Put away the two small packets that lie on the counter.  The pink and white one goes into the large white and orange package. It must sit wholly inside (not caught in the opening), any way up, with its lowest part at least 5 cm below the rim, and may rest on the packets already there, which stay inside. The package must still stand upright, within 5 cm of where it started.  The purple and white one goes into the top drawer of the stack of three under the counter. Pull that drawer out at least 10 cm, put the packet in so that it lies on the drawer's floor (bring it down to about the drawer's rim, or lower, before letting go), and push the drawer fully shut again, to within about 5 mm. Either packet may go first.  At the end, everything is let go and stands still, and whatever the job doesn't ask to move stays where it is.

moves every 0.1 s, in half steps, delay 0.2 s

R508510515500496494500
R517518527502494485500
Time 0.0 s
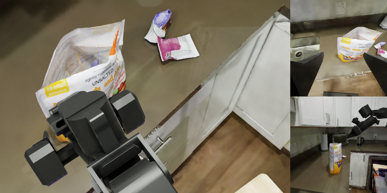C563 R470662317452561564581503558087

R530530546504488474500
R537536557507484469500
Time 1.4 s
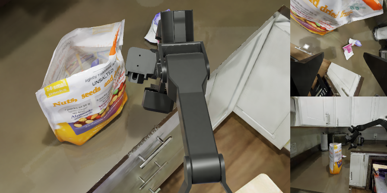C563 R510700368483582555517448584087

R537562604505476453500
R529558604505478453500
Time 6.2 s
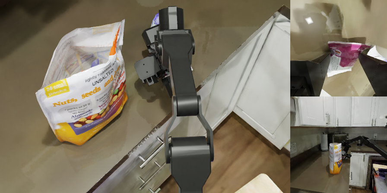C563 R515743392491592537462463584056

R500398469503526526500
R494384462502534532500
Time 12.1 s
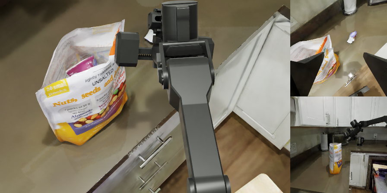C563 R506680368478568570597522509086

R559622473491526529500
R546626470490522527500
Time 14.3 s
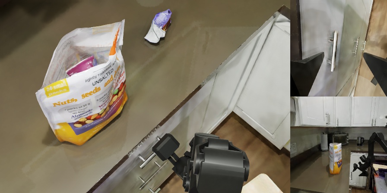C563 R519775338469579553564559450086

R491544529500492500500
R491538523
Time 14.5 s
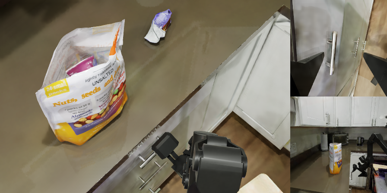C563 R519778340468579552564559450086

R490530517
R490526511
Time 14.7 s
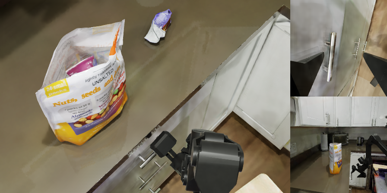C563 R518782342467579551565559452086

R490526511
R500514502500498498500
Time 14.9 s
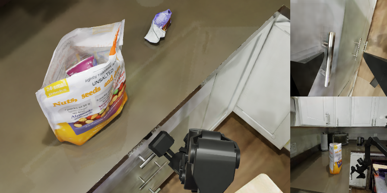C563 R517785344466579551566559453086

R507502496501496498500
R514498490501494496500
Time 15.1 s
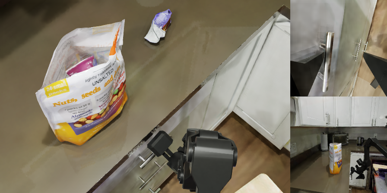C563 R516788345466579551566558453086

R514498488500492494500
R523496486498486486500
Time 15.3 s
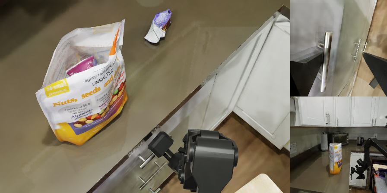C563 R517788344466579551567558454086

R534496479499480480500
R536494480500470475500
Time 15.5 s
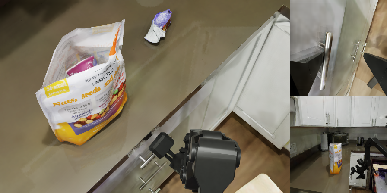C563 R518787344466579551569557456087

R539492482501462473500
R534490489503458472500
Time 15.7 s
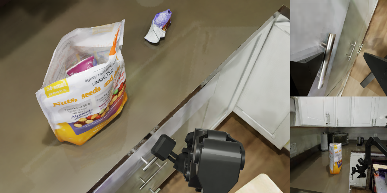C563 R520786343467581548575553461087

R531492492506456474500
R526492496506456476500
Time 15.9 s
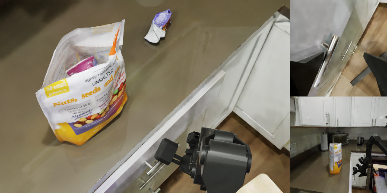C563 R525785340469584544586545475087

R524492498504454476500
R524492496504454476500
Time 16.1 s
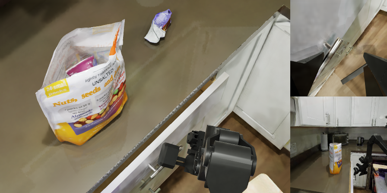C563 R527784340469586541592538490087

R522492497505454478500
R522492497505454478500
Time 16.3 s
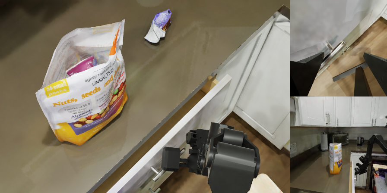C563 R529783340469587538595531506087

R522492498505452480500
R519496493503452481500
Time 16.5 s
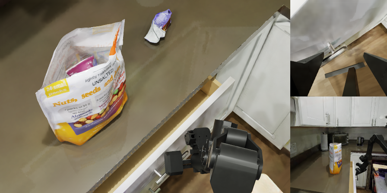C563 R531782339469589535595524522087

R521496493503452481500
R517494494503454481500
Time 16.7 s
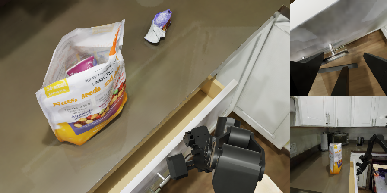C563 R533782339469590531591517539087

R517496494504456483500
R528498480500468485500
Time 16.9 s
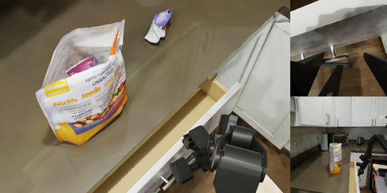C563 R534781339469591529586513550087

R537498468498480486500
R539498465497492488500
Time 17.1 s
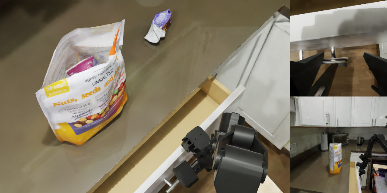C563 R536781338471592525575507565087

R535500466498496490500
R520502481499498494500
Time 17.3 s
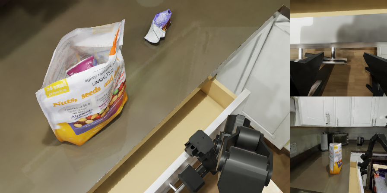C563 R539780334473594523572504569087

R506502492
hold
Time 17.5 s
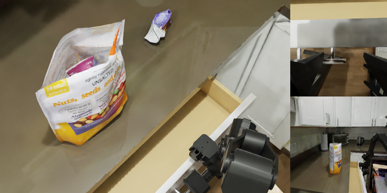C563 R543780332476594522571502570087

hold
hold
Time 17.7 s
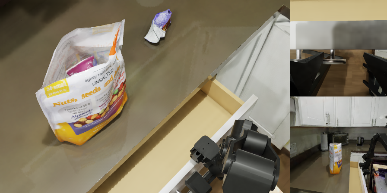C563 R543780331476595522571502570087

R500482500
R497462503
R503436503500504500500
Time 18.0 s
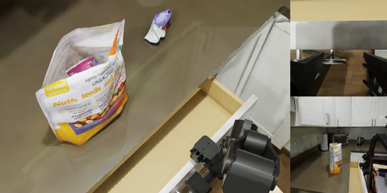C563 R543780331477595522571501570087

R509420502500506500500
R530402496501522498500
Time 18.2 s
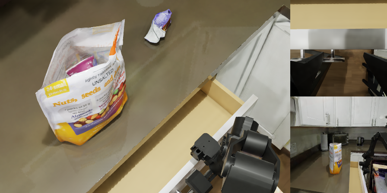C563 R543775332477595522571501570087

R547388490505536495500
R557394490509552494500
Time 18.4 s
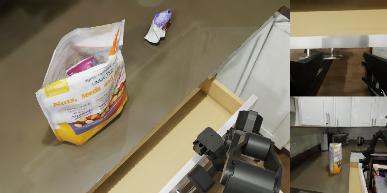C563 R545767332478595523574501568087

R558406493511558493500
R548424509515556494500
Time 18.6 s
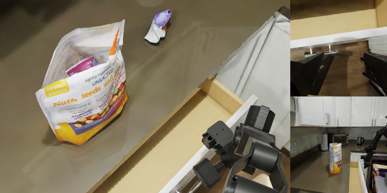C563 R550755331484595527583498556087

R539434523519550493500
R527444551524546496500
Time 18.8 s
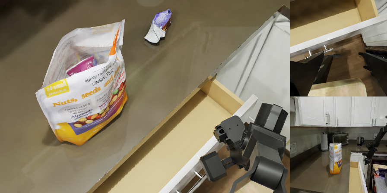C563 R556747331492594533592494538087

R518446572526542497500
R502450598531536500500
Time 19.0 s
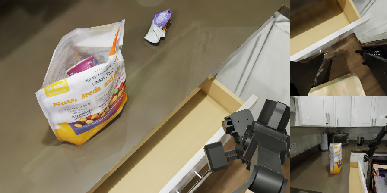C563 R559741335501592540597490521087

R490452616532530502500
R472458627533522506500
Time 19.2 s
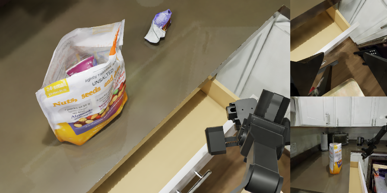C563 R560737340506589546599488509087

R460464628531516507500
R447472625529510507500
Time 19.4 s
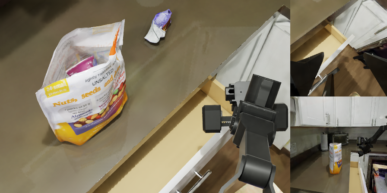C563 R559731355512582556599489495087

R440476623529508509500
R431484617527506510500
